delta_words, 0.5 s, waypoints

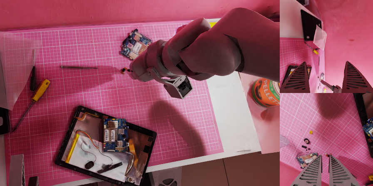R 108 684 242, -17 96 23, -72 4 -70, 22. L -126 559 -31, -14 36 92, -5 -93 36, 119. Camera 739, 17 96 24, 98 -18 0

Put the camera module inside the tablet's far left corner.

R left 21 down 14 away 8 tipnear 3 ccw 14 tipright 1 close 1
